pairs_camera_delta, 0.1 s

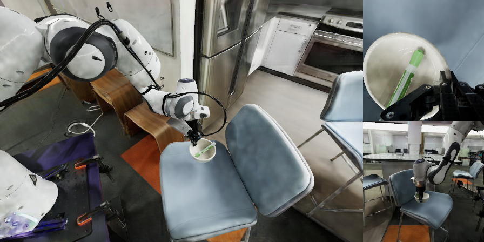R 63 116 908, 13 83 55, -64 -35 68, 7. Camera 849, -2 -71 -71

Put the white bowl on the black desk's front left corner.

position x=-3 y=-2 z=-2 rotation rx=+0.0 ry=+0.0 rz=+0.1 grip=-7
